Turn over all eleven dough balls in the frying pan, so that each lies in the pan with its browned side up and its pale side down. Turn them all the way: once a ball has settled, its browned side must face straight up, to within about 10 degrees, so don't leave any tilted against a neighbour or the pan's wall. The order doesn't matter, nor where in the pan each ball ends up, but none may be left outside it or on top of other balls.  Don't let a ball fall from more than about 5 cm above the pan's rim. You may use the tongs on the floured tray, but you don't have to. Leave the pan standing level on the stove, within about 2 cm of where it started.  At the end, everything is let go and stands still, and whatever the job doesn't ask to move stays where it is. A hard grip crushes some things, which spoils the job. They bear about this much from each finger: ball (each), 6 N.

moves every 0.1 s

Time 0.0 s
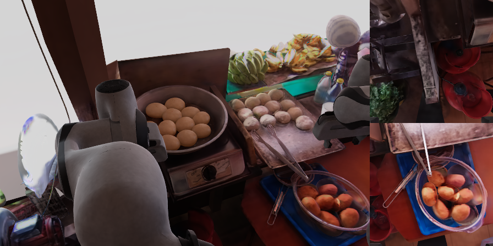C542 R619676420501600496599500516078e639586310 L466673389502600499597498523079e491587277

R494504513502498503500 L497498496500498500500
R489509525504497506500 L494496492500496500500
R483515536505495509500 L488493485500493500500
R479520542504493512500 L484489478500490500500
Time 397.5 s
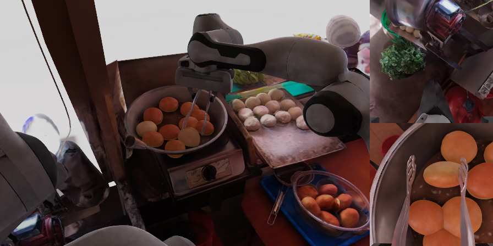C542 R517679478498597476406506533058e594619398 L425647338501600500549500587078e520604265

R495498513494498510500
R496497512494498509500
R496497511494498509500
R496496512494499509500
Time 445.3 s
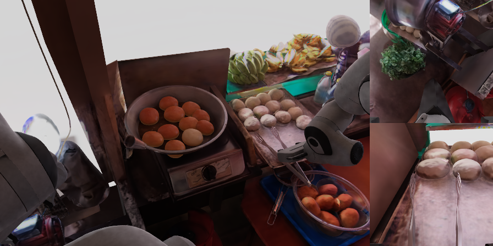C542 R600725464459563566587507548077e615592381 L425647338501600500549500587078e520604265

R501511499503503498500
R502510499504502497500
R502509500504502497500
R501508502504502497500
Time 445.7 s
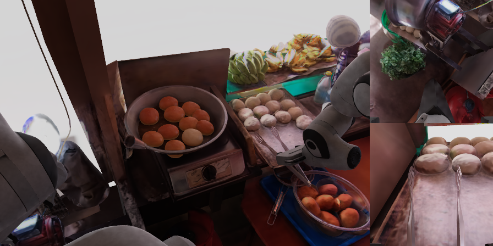C542 R600728463460563567588506547077e613594382 L425647338501600500549500587078e520604265

R500508505503502498500
R499507507503501498500
R499508508503501499500
R498508509503501499500
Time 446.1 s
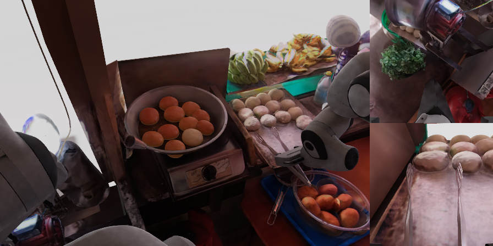C542 R600731464461563567588505547077e612596384 L425647338501600500549500587078e520604265

R498508508503501499500e488509507
R498507507503502499500e488508506
R498507508503502499500
R497507508502502500500
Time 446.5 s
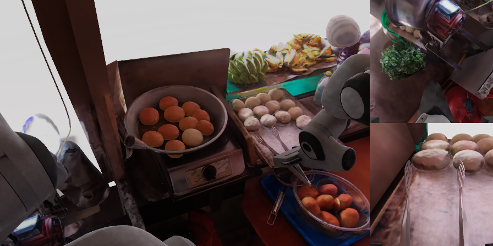C542 R599733465461563568588504547077e609598386 L425647338501600500549500587078e520604265

R497507509
R498507510502503500500
R498507510502503500500
R498506507502502501500
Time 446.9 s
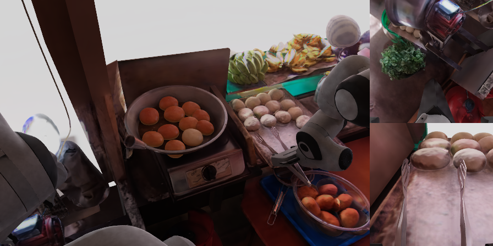C542 R598735468462563568588503547077e607600388 L425647338501600500549500587078e520604265

R497505507
R497505508
R496505509
R497504507
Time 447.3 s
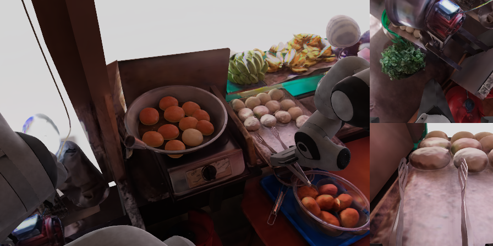C542 R597736469461562568588503547077e606601389 L425647338501600500549500587078e520604265

R496504507e491506503
R496504506e490506502
R497504505
R498503505
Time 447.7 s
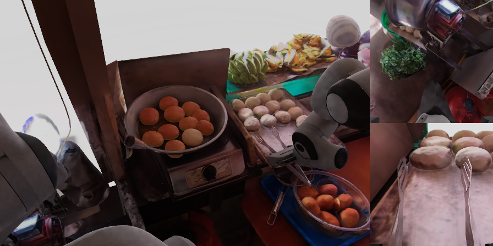C542 R596737471461562568588503547077e604602389 L425647338501600500549500587078e520604265

R500503504
R501502503501503500500
R502502503501503500500
R502501502502503501500
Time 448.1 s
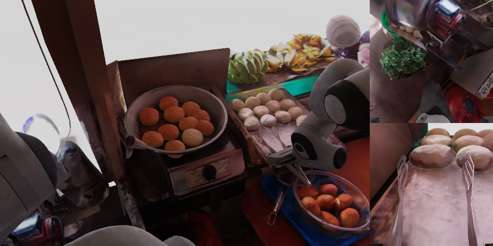C542 R596738471461562568588503548077e603603390 L425647338501600500549500587078e520604265

R502502502502503501500
R502502502502503501500
R502503502502503500500
R500500500500500500500
hold
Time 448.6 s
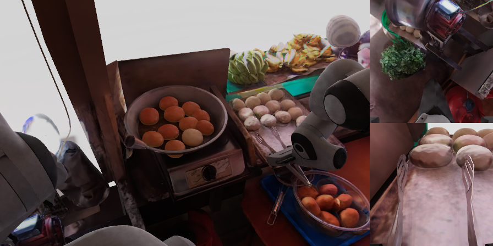C542 R596738471461562568588503547077e603603390 L425647338501600500549500587078e520604265

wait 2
R501501501501501500500
R502501502501502500500
R502502502
R502502502
R502503502
R502503502
R502504502
R502504502
R502505502
R502505502
R502506502
R502506502e491506502
R502507502e490507502
R502507502
R502508502
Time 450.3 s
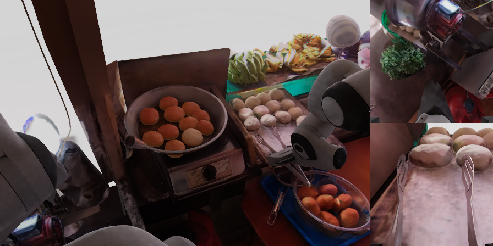C542 R596738471461563568588503547077e602604389 L425647338501600500549500587078e520604265

R500500500500500500500
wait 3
R500499500
R500498500
R500498500
R501498500
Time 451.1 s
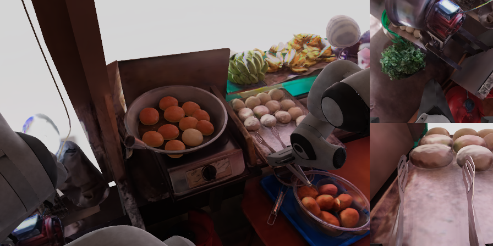C542 R596738471461563568588503547077e602604389 L425647338501600500549500587078e520604265

R501498500500500500495
R501498500500500500495
R501498500500500500495
R500499499500500500495
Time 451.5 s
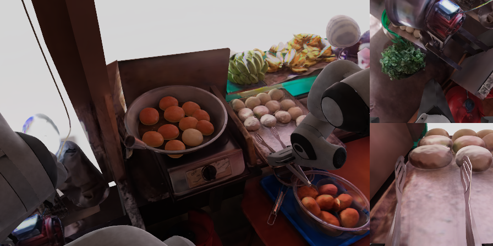C542 R596738471462563568588503547071e602604389 L425647338501600500549500587078e520604265

R500499499500500500495
R500499499500500500495
R500499499500500500495
R500499499500500500495
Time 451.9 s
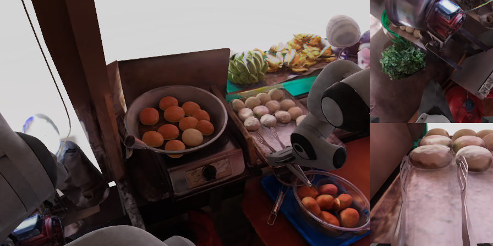C542 R596738471462563568588503547060e602604389 L425647338501600500549500587078e520604265

R500499499500500500495
R500499499500500500495
hold
hold
